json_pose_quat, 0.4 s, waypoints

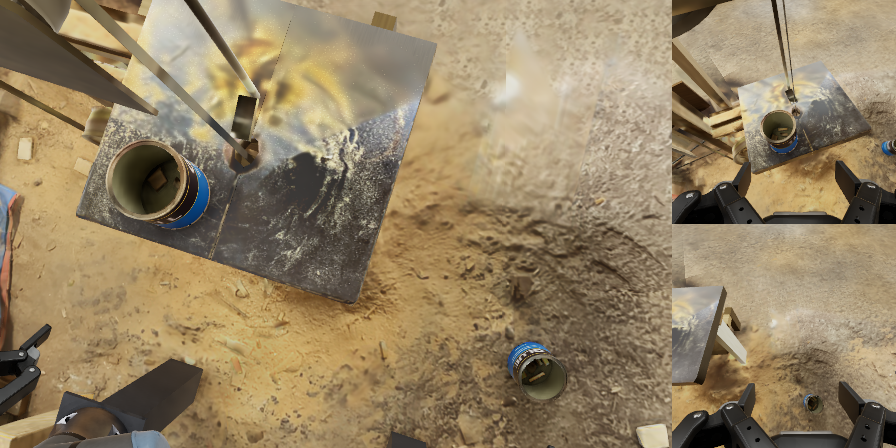R 372 -370 944, 51 -1 -86, -3 -100 0, 87. L 365 236 1020, 53 -11 -84, -31 -95 -7, 88. Camera 554 -102 1620, -3 8 -100, 29 -95 -9
{"right": {"position": [0.372, -0.370, 0.944], "rotation": [0.001, 0.964, -0.013, 0.266], "gripper": 0.087}, "left": {"position": [0.365, 0.236, 1.020], "rotation": [0.009, 0.946, -0.162, 0.280], "gripper": 0.088}}

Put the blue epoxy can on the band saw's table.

{"left": {"position": [0.324, 0.153, 1.082], "rotation": [0.023, 0.913, -0.271, 0.304]}}
